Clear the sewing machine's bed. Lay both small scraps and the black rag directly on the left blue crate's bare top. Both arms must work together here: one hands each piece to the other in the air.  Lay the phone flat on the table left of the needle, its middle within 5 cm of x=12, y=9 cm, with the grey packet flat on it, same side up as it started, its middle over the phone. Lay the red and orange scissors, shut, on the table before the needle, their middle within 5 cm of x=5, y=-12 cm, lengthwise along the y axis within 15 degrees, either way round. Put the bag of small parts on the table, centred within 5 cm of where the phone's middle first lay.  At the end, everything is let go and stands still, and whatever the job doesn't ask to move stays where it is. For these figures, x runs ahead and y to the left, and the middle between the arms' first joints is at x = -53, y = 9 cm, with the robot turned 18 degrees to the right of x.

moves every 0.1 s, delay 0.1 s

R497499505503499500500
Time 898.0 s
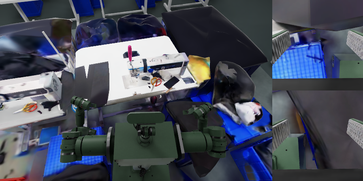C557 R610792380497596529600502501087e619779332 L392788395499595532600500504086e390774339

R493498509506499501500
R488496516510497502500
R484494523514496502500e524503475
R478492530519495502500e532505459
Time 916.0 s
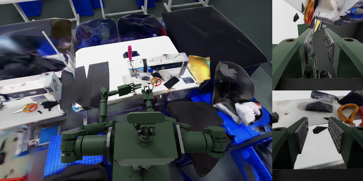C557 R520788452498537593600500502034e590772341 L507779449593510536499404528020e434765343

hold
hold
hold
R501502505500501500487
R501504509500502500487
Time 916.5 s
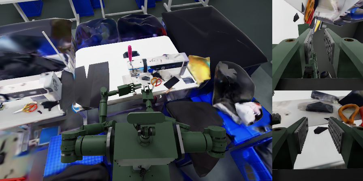C557 R520788453498537593600500502032e589771342 L507779449593510536499404528020e434765343

R501505513500502500469
R502507515500502500481
R502508509500502500492
R500507503
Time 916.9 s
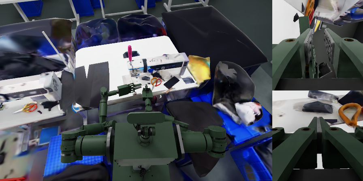C557 R521791458501537593600500499000e587769343 L507779449593510536499404528020e434765343

R499504500
R500502499
R500502500
R500503500
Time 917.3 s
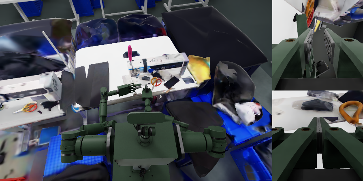C557 R521793458501537593600500498000e586769343 L507779449593510536499404528020e434765343

R500503500
R500503500
R500503499500496500500
R500502499500493500500
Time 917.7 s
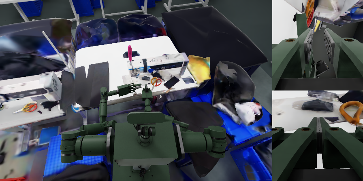C557 R520793459500536593600500500000e588770343 L507779449593510536499404528020e434765343

R501502498499488500500
R501503498499483500500
R503503498500481500500
R503503498500481500500
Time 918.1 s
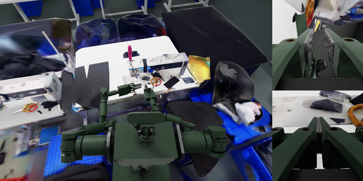C557 R519793458479536591598501522000e602772343 L507779449593510536499404528020e434765343

R503502499500485500500
R503502500500488499500
R503503500499491499500
R503502500499494500500
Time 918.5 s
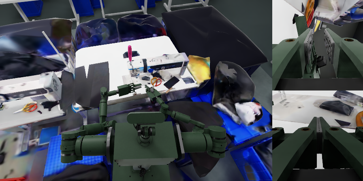C557 R519793457459536584590500543000e619770345 L507779449593510536499404528020e434765343

R502502499500490500500
R501502499500485500500
R503502499500484499500
R503502500500484499500
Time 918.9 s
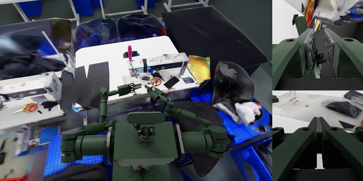C557 R519793456444536575580501560000e629765348 L507779449593510536499404528020e434765343

R503502501500489499500
R504501502500495499500
R502502500500492500500
R501502499500488500500
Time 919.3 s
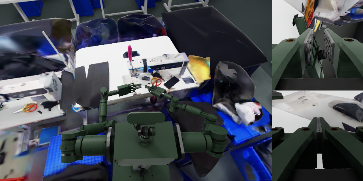C557 R519793456432536564569500572000e637755354 L507779449593510536499404528020e434765343

R502501500500485499500
R502501501500483499500
R504501503501483499500
R504501502501482498500
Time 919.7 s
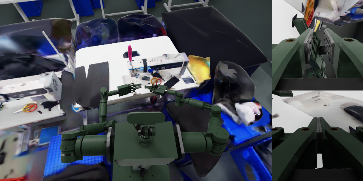C557 R518793455418535545549501587000e640740363 L507779449593510536499404528020e434765343

R503502502500486498500
R501501503500492499500
R500498500500497500514
R501493500500502499505e507505495
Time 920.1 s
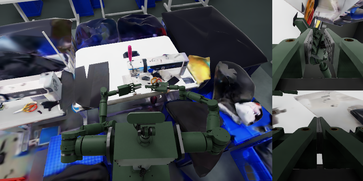C557 R519793455412536530533500595000e635733369 L507779449593510536499404528020e434765343

R501493498500510499508e522512484
R501493497500518501500
R502495494500523501512
R501497492500526501512
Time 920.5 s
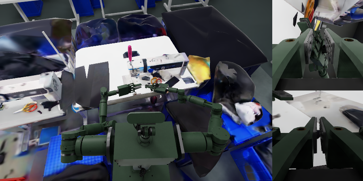C557 R520790455421537548552499586006e641739363 L507779449593510536499404528020e434765343

R500497491499527501519
R499498491499527501513
R499497492500524501516
R498498492500520501510
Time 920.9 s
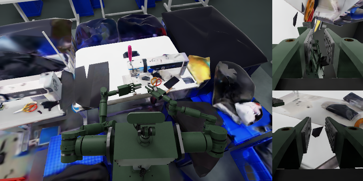C557 R522789453447537576582499557025e635759351 L507779449593510536499404528020e434765343

R497499494499513501509
R496499496499508501505e479512494
R498499499500504501500e489508495
R498500499
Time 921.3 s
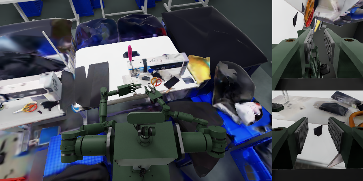C557 R521788451462537585591500541033e623767348 L507779449593510536499404528020e434765343

hold
hold
R499502504
R497503509
R496505510500501500496
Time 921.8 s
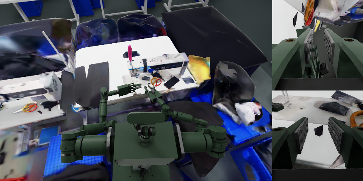C557 R521789453462537585591500541034e622768348 L507779449593510536499404528020e434765343

R497507509
R498507504
R500507501
R500506500
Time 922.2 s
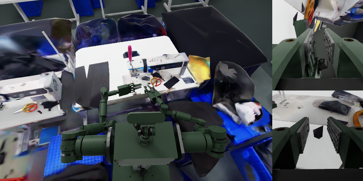C557 R520792456463537585592500540030e620767348 L507779449593510536499404528020e434765343

R500503500
R499502500
R499502500
R500502499
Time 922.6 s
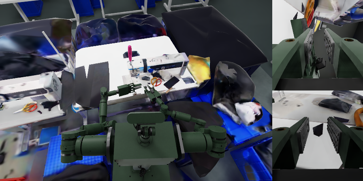C557 R520793456463537585592500540030e620768348 L507779449593510536499404528020e434765343

R500502499
R500502500
hold
hold
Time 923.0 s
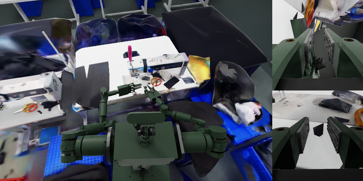C557 R520793456463536585592500540030e620768348 L507779449593510536499404528020e434765343

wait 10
R500501499500501500495
R500501499500501500495
R500502500500500500495
R500502500500500500495
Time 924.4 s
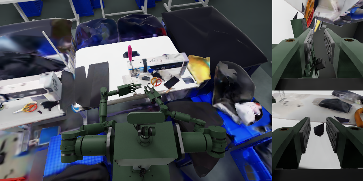C557 R520793456463536586592500539026e619768348 L507779449593510536499404528020e434765343

R500501500500500500495
R500501500499500500495
R501502499499500499495
R501502500500500500495
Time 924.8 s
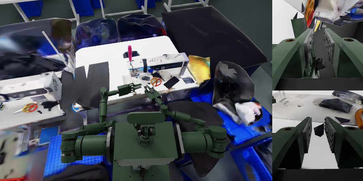C557 R519793456463536586592500539020e619768348 L507779449593510536499404528020e434765343

R500502500500500500495
R501502500500500500495
R501501500500500500495
R501502500499500500495
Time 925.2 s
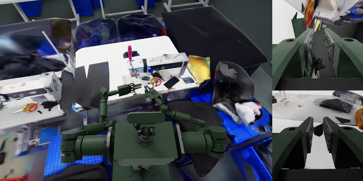C557 R519793456463536586592501540016e619768348 L507779449593510536499404528020e434765343

R501502500499500499509
hold
hold
hold
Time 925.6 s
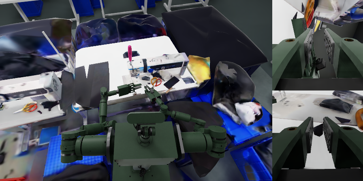C557 R519793456463537585592500540016e619768348 L507779449593510536499404528020e434765343

R501496500
R501491500
R500487499
R500484498
R501484496
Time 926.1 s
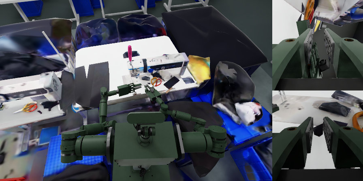C557 R520789455463538585592500539016e620767349 L507779449593510536499404528020e434765343

R502485495
R502486494
R502487493
R502487493
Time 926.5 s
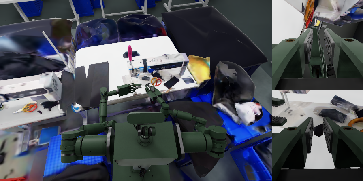C557 R521783453463537585592500539016e621766350 L507779449593510536499404528020e434765343

R502487493
R502488494
R502490495
R501494497
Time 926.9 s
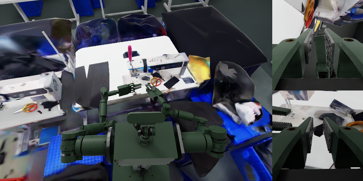C557 R522778450463537585592500539016e622765351 L507779449593510536499404528020e434765343

hold
hold
hold
L506501502
L511501504
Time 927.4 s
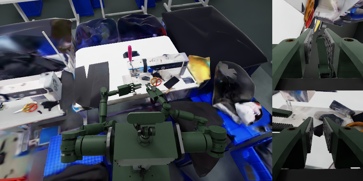C557 R522777449463537585592500539016e622765351 L507779449593510536499404529020e434764343

L520501507499500500500
L527501510
L525501508e495493511
L520501506e493496510
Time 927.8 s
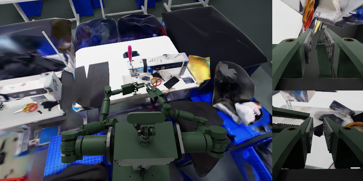C557 R522777449463537585592500539016e622765351 L516780452593510537499404529020e435761346

L514503505
L511501504
L506500502500500500495
L502499500500500500495
